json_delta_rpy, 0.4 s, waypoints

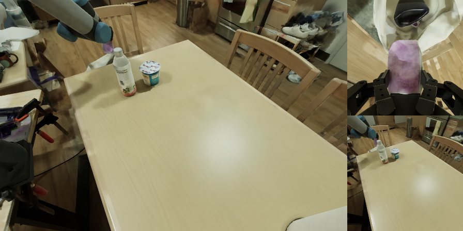R 490 583 65, 29 46 -84, -85 53 0, 53. Camera 355 -431 530, 31 55 -78, 87 -50 0

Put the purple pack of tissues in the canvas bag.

{"arm": {"position": {"x": 7.3, "y": 26.7, "z": -81.4}, "rotation": {"roll": 2.7, "pitch": -1.6, "yaw": -0.1}, "grip": 0.16}}
